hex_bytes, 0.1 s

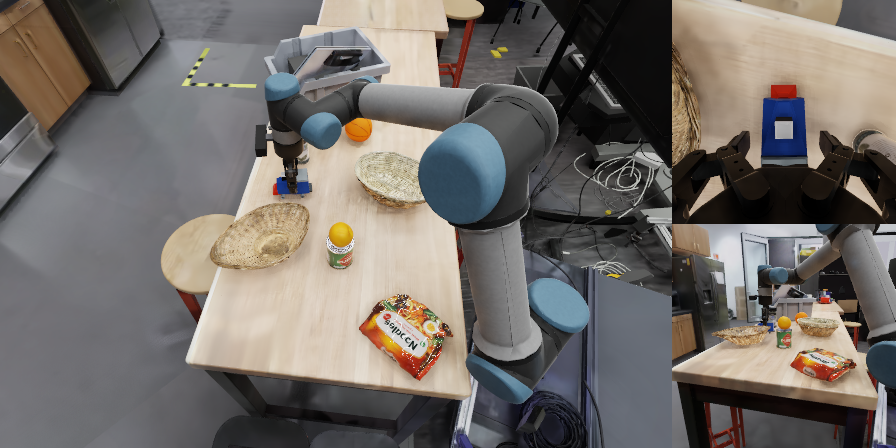R -121 738 711, -1 100 0, -11 -1 99, 80. Camera 788, 0 80 60, 100 0 0

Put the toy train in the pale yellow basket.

80180280E8008008000DE
